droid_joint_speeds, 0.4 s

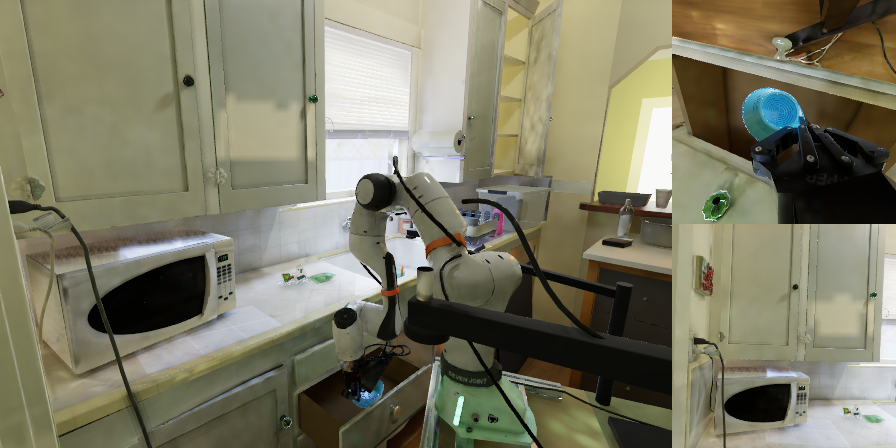R joints -39 45 12 -138 -114 155 98, 315 -138 -245, -2 -28 -96, 23 93 -28, 3. Camera 8 795 549, 37 -90 -21, -93 -38 0

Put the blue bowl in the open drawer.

[-0.03, 0.05, 0.00, 0.04, -0.05, 0.01, 0.03, 1.00]
